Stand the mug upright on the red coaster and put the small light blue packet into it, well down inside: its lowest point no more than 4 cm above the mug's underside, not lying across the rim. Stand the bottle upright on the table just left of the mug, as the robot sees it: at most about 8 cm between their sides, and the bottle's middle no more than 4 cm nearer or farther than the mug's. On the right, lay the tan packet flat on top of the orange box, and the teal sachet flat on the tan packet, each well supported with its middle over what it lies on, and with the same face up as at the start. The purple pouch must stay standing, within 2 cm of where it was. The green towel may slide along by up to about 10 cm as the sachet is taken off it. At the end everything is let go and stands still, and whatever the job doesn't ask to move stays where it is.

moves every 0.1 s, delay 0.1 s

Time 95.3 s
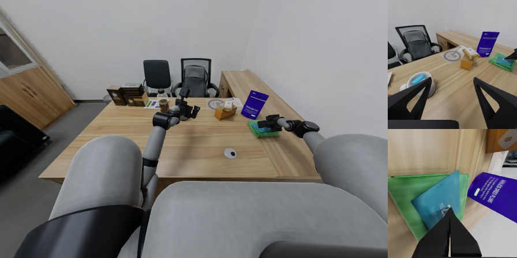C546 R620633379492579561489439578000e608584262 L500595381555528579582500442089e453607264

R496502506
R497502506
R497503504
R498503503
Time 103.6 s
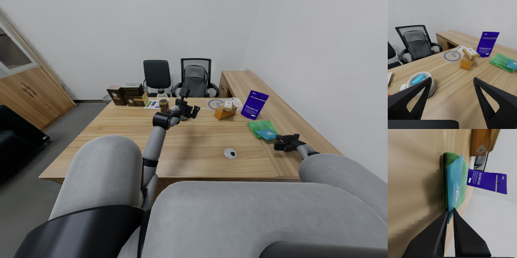C546 R632632358480540589491408539008e608592241 L500595381555528579582500442089e453607264

R498487501506500502493
R498483502504500501500
R497477504503499501500
R494463511504499501500
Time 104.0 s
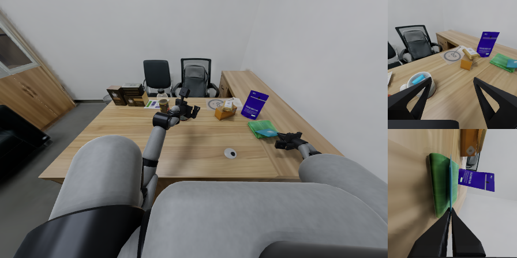C546 R631626358479534592493406533004e607593240 L500595381555528579582500442089e453607264

R491455516505500501500
R478460523507499501497
R468472527507498502497
R458484529507496503497
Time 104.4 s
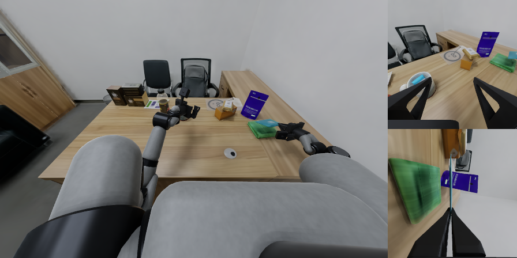C546 R623612367477525594494403525003e606593242 L500595381555528579582500442089e453607264

R457488530507496502497
R458486531508497502497
R457483532509498502497
R460484529508498502497
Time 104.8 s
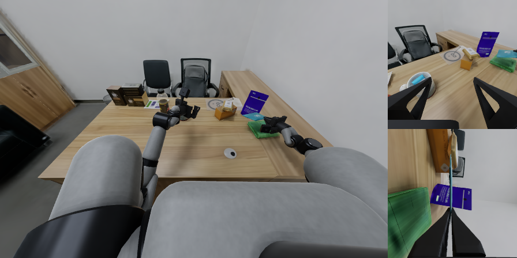C546 R605610379472517595495401516003e602596250 L500595381555528579582500442089e453607264

R463485526507497502497
R474487521506498501497
R482490516504499501497
R492493508
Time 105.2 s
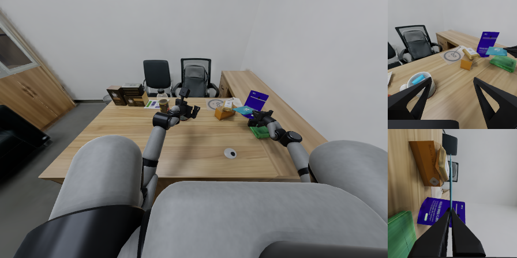C546 R593607388469510594497400509003e598597257 L500595381555528579582500443089e453607264

R498495503
R501497501
R501497500
R501497500
R501497500
R501497500
R501498500
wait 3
R495499508501501500497
R490500516
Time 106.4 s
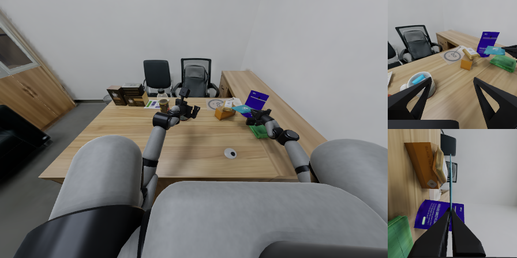C546 R593606389470508595497400508004e596597260 L500595381555528579582500442089e453607264

R483500526500502501497
R481498532500503500497
R479496535501503500497
R479495536502503501497
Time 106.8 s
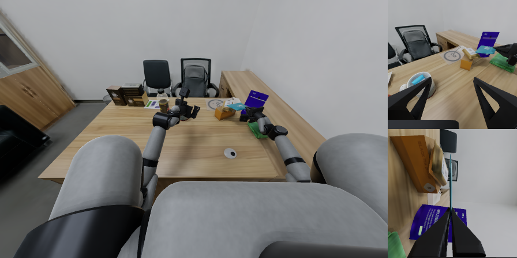C546 R586608401473509596497400509004e591595270 L500595381555528579582500442089e453607264

R479498535501503501497
R478499534501502500497
R484503524
R490507514
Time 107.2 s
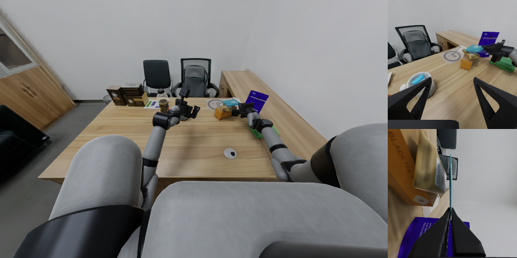C546 R579609413477507597498400507004e584591282 L500595381555528579582500443089e453607264

R494512505
R495513501
R494506501
R495499501e495501501
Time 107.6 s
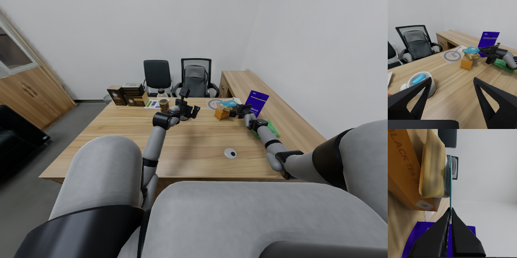C546 R579614415478507597498400507004e581588287 L500595381555528579582500442089e453607264

R496499500e497503498
R498500500
R498504499
R498503499
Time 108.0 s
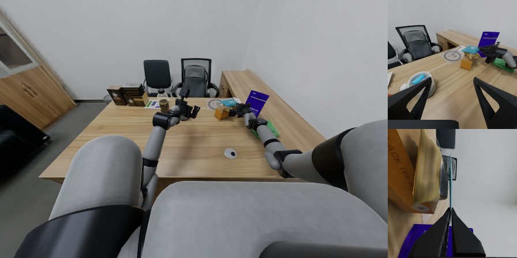C546 R578612415477506597498400505004e580588287 L500595381555528579582500442089e453607264

R499502499
hold
hold
hold
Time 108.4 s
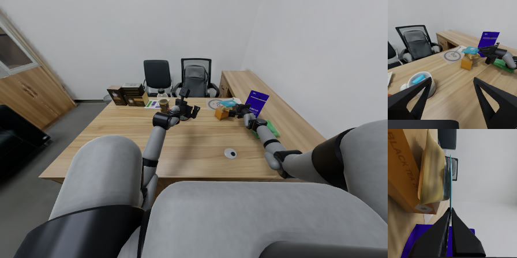C546 R578614415477507597498400507004e580588287 L500595381555528579582500442089e453607264

hold
hold
R500499500500501500522
R500499500500501500522
R500499500500500500517
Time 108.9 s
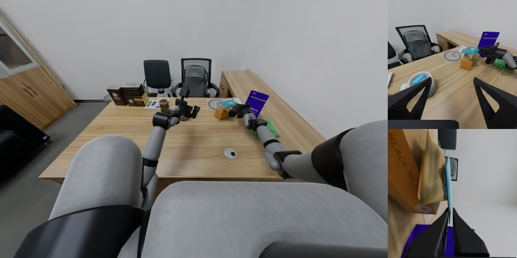C546 R577613415476507597498400507023e580588287 L500595381555528579582500442089e453607264

hold
hold
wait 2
R500501500491500499508
R500504500483500497508
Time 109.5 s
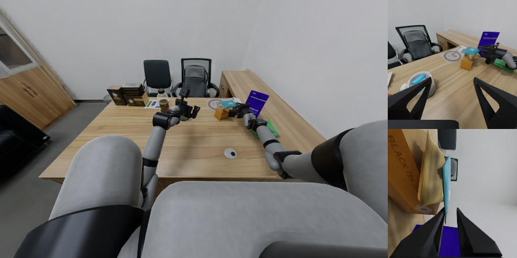C546 R577615415476513596497401513028e581589286 L500595381555528579582500442089e453607264

R501501499483500496513
R501504499484500495510
R499504496489500497507
R499502494493500499500
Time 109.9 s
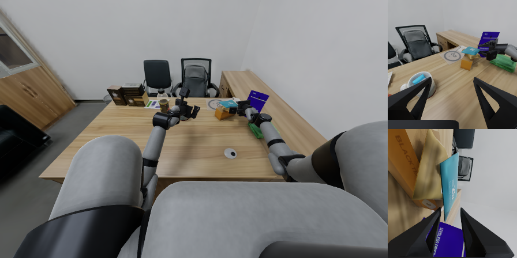C546 R578615415478534591492406533042e584590283 L500595381555528579582500442089e453607264

R501502489497500499500
R503503485
R506505479
R506505475
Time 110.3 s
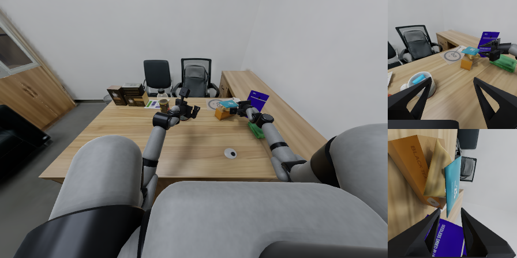C546 R578615410478536590491407535043e587594277 L500595381555528579582500442089e453607264

R510499469
R510495464
R510487465
R509480467
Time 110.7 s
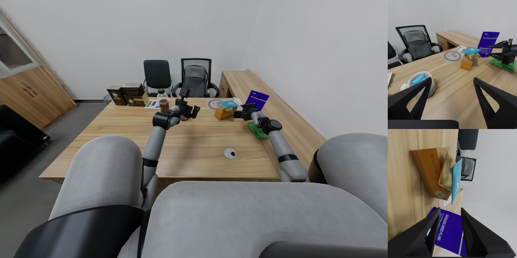C546 R582611397479536591491407535043e591599265 L500595381555528579582500442089e453607264

R507473470
R506471472
R505478477
R504484481
